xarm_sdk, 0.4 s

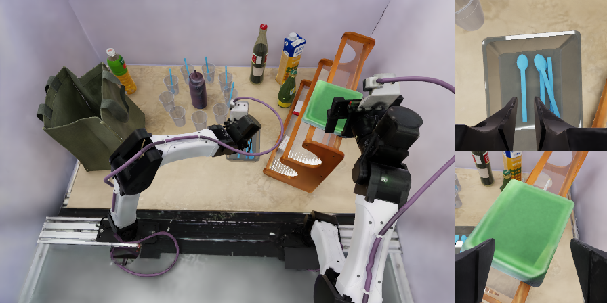R 254 -336 369, 97 -3 -24, 0 -100 9, 90. L 338 -66 81, 73 -13 -67, -8 -99 11, 20. Camera -144 -34 890, 46 1 -89, 2 -100 0
right.set_servo_cartesian([254.3, -335.5, 368.7, 159.0, -75.2, 20.2])
right.set_gripper_position(850)
left.set_servo_cartesian([337.6, -66.1, 81.1, 170.9, -47.3, 2.2])
left.set_gripper_position(185)

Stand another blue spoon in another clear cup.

right.set_servo_cartesian([254.3, -335.6, 368.7, 158.9, -75.3, 20.3])
left.set_servo_cartesian([331.1, -65.6, 61.6, 175.1, -46.4, 1.4])
left.set_gripper_position(188)
